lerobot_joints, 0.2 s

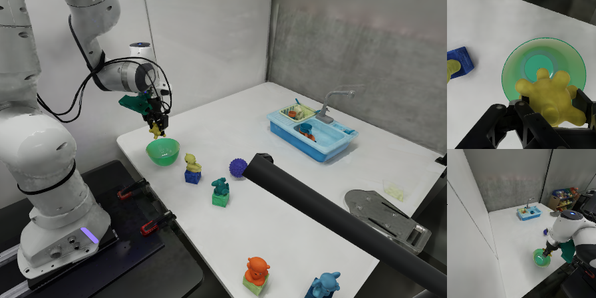R joints 17 13 17 -144 -9 156 27, 375 265 186, -2 -1 -100, -27 96 0, 55. Camera 62 -545 752, 50 60 -63, 77 -64 0
{"j1.pos": 16.6, "j2.pos": 13.2, "j3.pos": 17.1, "j4.pos": -144.3, "j5.pos": -9.3, "j6.pos": 155.5, "j7.pos": 27.4, "grip.pos": 62}

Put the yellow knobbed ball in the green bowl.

{"j1.pos": 20.0, "j2.pos": 20.0, "j3.pos": 13.4, "j4.pos": -141.2, "j5.pos": -13.4, "j6.pos": 160.3, "j7.pos": 31.8, "grip.pos": 17}
